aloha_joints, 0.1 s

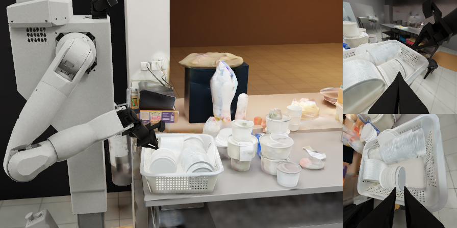R joints 36 -26 11 144 -74 -41 -50, 308 -140 201, 59 27 -76, -10 -91 -41, 18. L joints -23 48 -44 -131 21 5 -11, 268 -5 191, 65 -71 -26, -72 -69 9, 0. Camera 152 -1744 936, 13 93 -34, 99 -14 0
[-0.397, 0.837, -0.776, -2.292, 0.359, 0.081, -0.195, 0.00, 0.631, -0.450, 0.186, 2.506, -1.283, -0.717, -0.879, 0.20]

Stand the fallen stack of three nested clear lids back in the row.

done
